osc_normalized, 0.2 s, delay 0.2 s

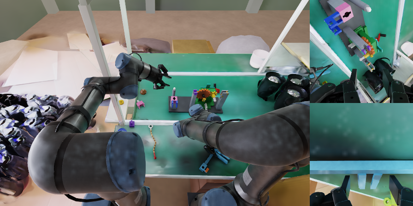R 297 -355 26, -45 -50 -74, 76 -66 -2, 59. L 572 -53 332, 32 -69 -65, 78 -20 59, 40. Camera -85 -1 914, 65 2 -76, 3 -100 -1

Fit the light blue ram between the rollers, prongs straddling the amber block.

[-0.001, -0.001, -0.003, 0.001, -0.004, 0.001, 0.57, 0.000, 0.000, 0.000, 0.000, 0.000, 0.000, 0.08]
